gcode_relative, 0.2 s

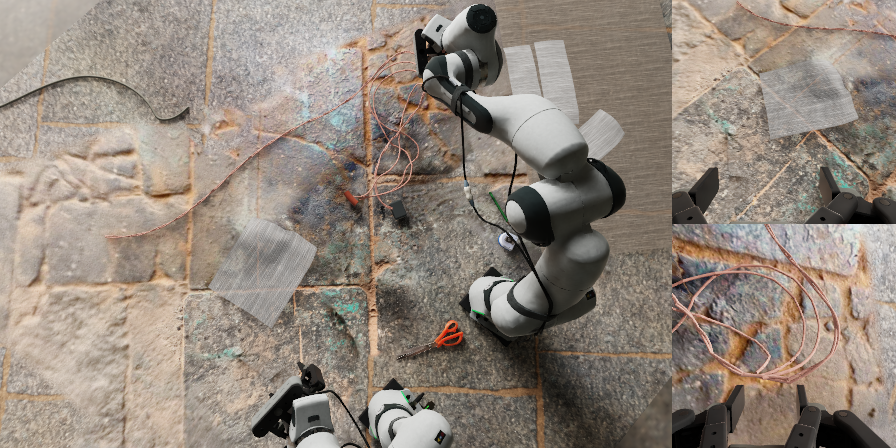R 655 -615 204, 22 -10 -97, 76 -61 23, 50. L 347 302 403, 49 -1 -87, 0 -100 2, 89. Camera 430 56 1329, 9 -10 -99, -73 -69 0

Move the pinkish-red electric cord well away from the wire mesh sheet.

T1 G91 G1 X0.0 Y0.0 Z0.0 A0.0 B0.0 C0.0 S50.3
